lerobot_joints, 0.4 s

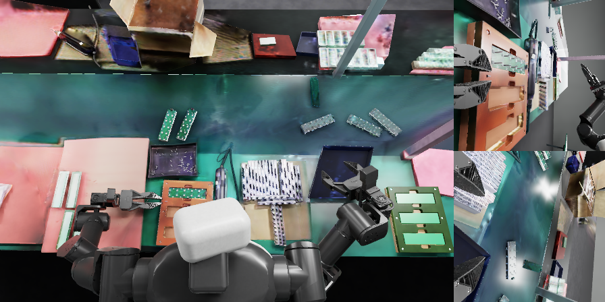R joints 3 -7 -47 -129 31 48 92, 381 -446 237, 77 31 -56, 37 -93 -1, 92. L joints -11 43 -35 -43 43 -49 -90, 293 256 52, 1 -97 -24, -100 -1 0, 13. Camera 38 -44 1337, 35 0 -94, -2 -100 -1
{"right_j1.pos": 2.6, "right_j2.pos": -7.4, "right_j3.pos": -47.3, "right_j4.pos": -129.0, "right_j5.pos": 30.6, "right_j6.pos": 48.1, "right_j7.pos": 92.5, "right_grip.pos": 100, "left_j1.pos": -10.8, "left_j2.pos": 43.3, "left_j3.pos": -34.6, "left_j4.pos": -43.5, "left_j5.pos": 43.3, "left_j6.pos": -48.9, "left_j7.pos": -90.2, "left_grip.pos": 14}

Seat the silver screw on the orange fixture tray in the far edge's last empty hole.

{"right_j1.pos": 2.6, "right_j2.pos": -7.4, "right_j3.pos": -47.3, "right_j4.pos": -129.0, "right_j5.pos": 30.6, "right_j6.pos": 48.1, "right_j7.pos": 92.5, "right_grip.pos": 100, "left_j1.pos": -15.3, "left_j2.pos": 39.0, "left_j3.pos": -35.3, "left_j4.pos": -36.6, "left_j5.pos": 42.2, "left_j6.pos": -50.7, "left_j7.pos": -95.1, "left_grip.pos": 15}
